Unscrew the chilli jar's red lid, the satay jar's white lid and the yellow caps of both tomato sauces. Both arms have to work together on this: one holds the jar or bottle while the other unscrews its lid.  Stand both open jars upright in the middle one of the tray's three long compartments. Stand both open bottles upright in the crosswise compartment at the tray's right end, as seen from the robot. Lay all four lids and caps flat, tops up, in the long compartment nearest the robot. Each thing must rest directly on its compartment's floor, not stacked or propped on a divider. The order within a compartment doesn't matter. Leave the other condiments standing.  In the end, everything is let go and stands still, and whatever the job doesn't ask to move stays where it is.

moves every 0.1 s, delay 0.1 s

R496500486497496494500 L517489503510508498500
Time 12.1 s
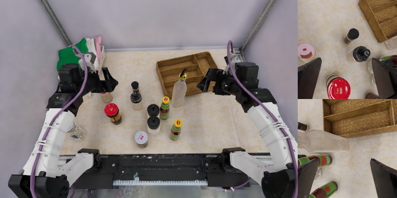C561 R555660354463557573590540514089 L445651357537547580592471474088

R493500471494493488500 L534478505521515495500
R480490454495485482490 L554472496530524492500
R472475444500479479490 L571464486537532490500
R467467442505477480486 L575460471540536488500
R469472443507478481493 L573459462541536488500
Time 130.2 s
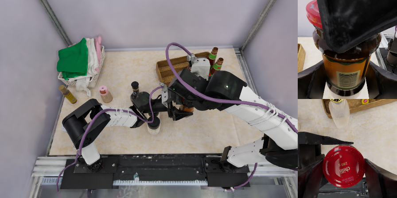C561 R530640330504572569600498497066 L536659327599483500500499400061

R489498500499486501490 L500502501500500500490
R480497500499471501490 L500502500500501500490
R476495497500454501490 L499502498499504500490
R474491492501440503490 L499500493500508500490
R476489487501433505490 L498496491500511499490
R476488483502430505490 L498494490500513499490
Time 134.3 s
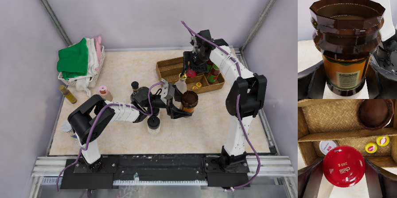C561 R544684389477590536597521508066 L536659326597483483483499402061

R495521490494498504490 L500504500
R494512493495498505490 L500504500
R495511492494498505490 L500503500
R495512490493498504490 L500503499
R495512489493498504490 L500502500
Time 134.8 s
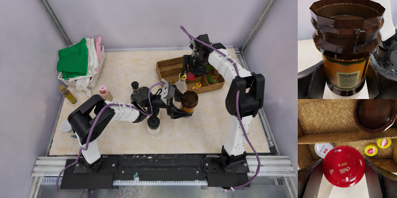C561 R544688389478591536597521507066 L536660326597483483483499402061

R495512489493498504490 L500502500
R495510489494498504490
R496507491495498503490
R497503493496499502490
R498500496
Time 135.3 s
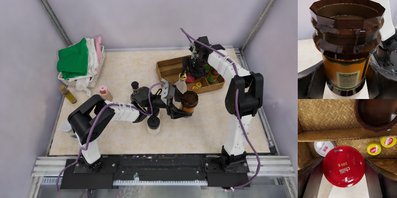C561 R544691387474592530597525507066 L536660326597483483483498402060

R499499498
R500497501
R500497502
R500497503
R500497503
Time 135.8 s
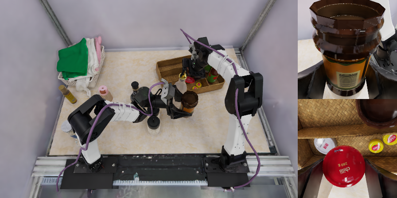C561 R543692386474592528597525507066 L536660326597483483483498402060

R500497503
R500497503
R500497503
R500497503
R497499502504499500490
R494500502505497500490
R492509504506497500490
R493516505507497500490
R495527501505497500490
R495533499503497500490
R496536496501498499490
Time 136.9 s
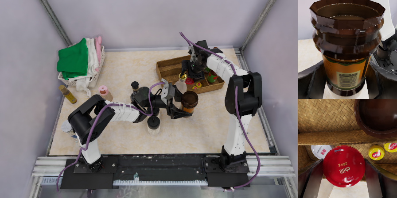C561 R543697387473591531596526508066 L536660326597484483483498402060

R496540495500498499490
R497539497
R497536498
R499529498500498498490
R499523497500498497490
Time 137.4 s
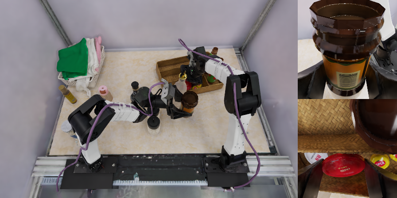C561 R542706386471591531596527509066 L536660326597484483483498402060

R500517496500498497514
R500511496500498498508
R500509496500498498507
R500509495
R500509495
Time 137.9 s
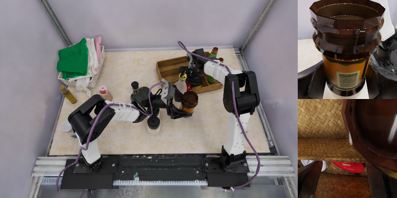C561 R542709386472591531596527509074 L536660326597484483483498402060

R499506496
R499503498
R500489495499499499500
R501476491497499499500
R502457486494499499500
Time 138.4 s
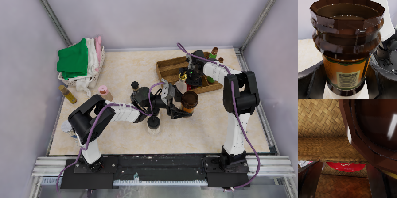C561 R542710385473592530596525509074 L536660326597484483483498402060

R503438482493500498500
R504416496501500500500
R506404505507501501500
R512395510514503503500
R519391513519504503500
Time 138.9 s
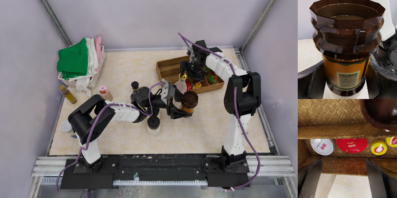C561 R542693385474592528597524510074 L536660326597484483483498402060

R525392505520505503500
R531392500521506502500
R529394487520506500500
R525395476520505499500
R517401459518503498500
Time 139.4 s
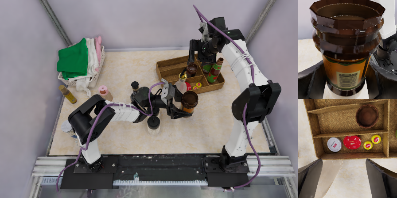C561 R548659389473583550596524511074 L536660326597484483483498402060

R512406447517501497500
R505419432514498496500
R498429423512496495500
R494446413508493493507
R495461409505492492507
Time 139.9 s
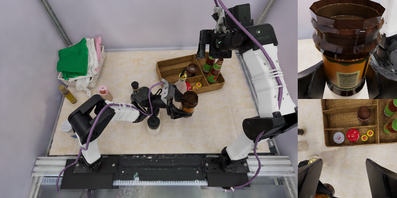C561 R549630370475573564597518518074 L536660326597484483483498402060

R501478407502492491508
R506493407500493490500
R508505414500494490506
R506511421502495491500
R493517440504497495505
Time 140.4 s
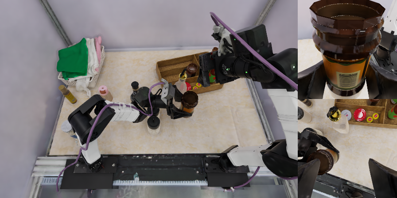C561 R544623333470572563592505538086 L536660326597484483483498402060

R481521457505499498500
R475523474502499498500
R472521486501498498500
R483510497
R492502502502504503500
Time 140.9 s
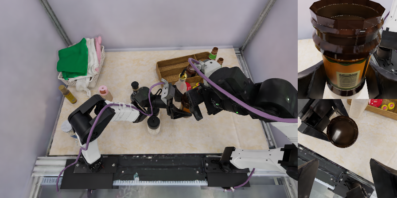C561 R536632317467574558586498551087 L536660326597484483483498402060

R500495505502506504500
R502493505502506504500
R502494504502505504500
R502494504502505503500
R502494504502504503500
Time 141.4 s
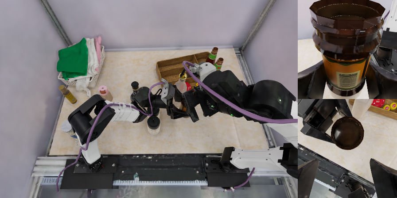C561 R534633317468574559587498550087 L536660326597484483483498402060

R502495503501503502500
R502495502
R501496500
R501496500
R501496500
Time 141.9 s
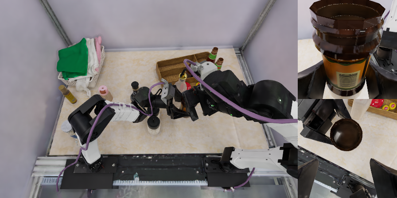C561 R534633318468573560588499548087 L536660326597484483483498402060

R501496500
R501497500
hold
hold
hold
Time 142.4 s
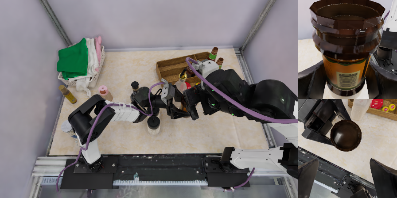C561 R534632318468572561588500547087 L536660326597484483483498402060

hold
R498507504
R496513509
R493521515
R488530518
R484533520499496499500
R481532521499495500500
R481528519500494501500
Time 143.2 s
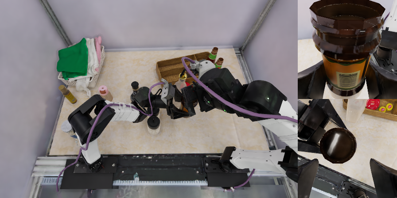C561 R534639324471573562590498543087 L536660326597484483483498402060

R481524517500494502500
R483518510500494501500
R486513505499495501500
R489510502499495500500
R491511500498496499500
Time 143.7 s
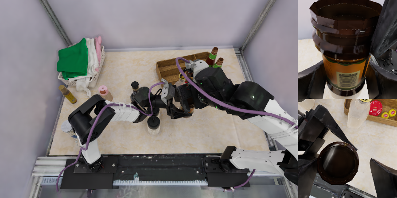C561 R531643329469571563590500544087 L536660326597484483483498402060

R492512499497496499500
R493513499497496499500
R494512499497496498500
R496508499498497499500
R498503500
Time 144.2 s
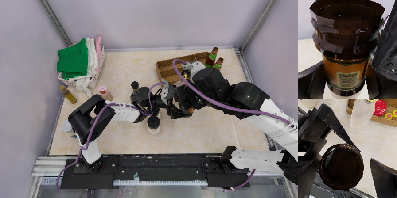C561 R529646329468573561588500547087 L536660326597484483483498402060

hold
R501499500500501500460
R502499499500501500460
R502498499500501500470
R502498499501501500481
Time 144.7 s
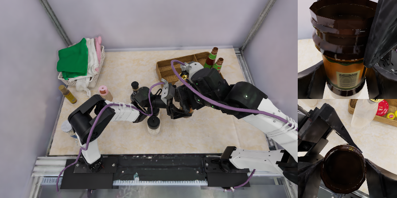C561 R529647329467573560588500548067 L536660326597484483483498402060

R502498499501501500481
R502498500501501500481
R502498500 L500507499499500502490
R502498500 L500514498497501504490
R502498500 L499521498495501507490
R502498500 L499529497493501509490
R502499500 L499528497493502509528
R502499500 L499528497493502509528
R502498501 L499528498493501509525
R497492503502500503490 L499529497492501509500
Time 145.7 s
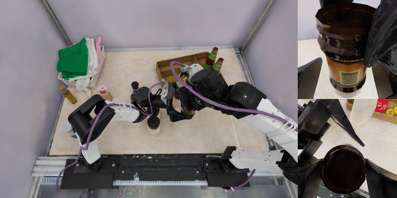C561 R531649328471576558588498547067 L536660326597483483482499402088

R494489506504500505490 L499529497492501510500
R493489506504500505490 L499530497492501510500
R493489505504500505490 L500529498492501510500
R494490505503500504490 L490524498493503508500
R495491504503500503490 L480517499494504506500
